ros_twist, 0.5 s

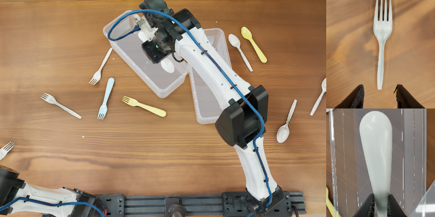R 450 44 155, 29 22 -93, 62 -78 1, 12. L 130 571 94, -1 -1 -100, -49 -87 1, 32. Camera 21 29 903, 31 0 -95, -2 -100 0

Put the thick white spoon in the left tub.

right_twist: {linear: {x: 0.006, y: 0.006, z: -0.125}, angular: {x: -0.11, y: 0.18, z: 0.01}}
right_gripper: {position: 0.000}
left_twist: {linear: {x: -0.009, y: -0.001, z: -0.101}, angular: {x: -0.02, y: 0.02, z: -0.08}}
left_gripper: {position: 0.045}
